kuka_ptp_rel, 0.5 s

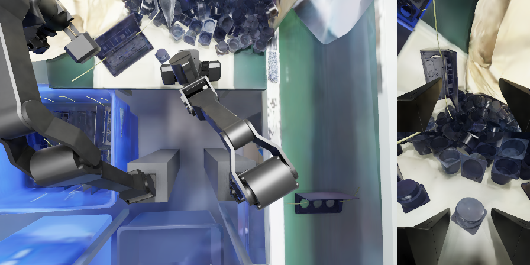R joints 28 109 49 15 17 17, 416 9 26, 74 7 -67, 9 -100 0, 54. L joints 15 114 113 -68 -7 -110, 438 302 190, 30 21 -93, 75 56 37, 75. Camera 163 6 643, 2 -4 -100, -1 -100 4

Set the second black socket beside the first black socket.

R: PTP_REL {A1 -0.37, A2 1.36, A3 0.25, A4 1.29, A5 -0.59, A6 -0.55}
R: GRIP(32.1)
L: GRIP(75.7)
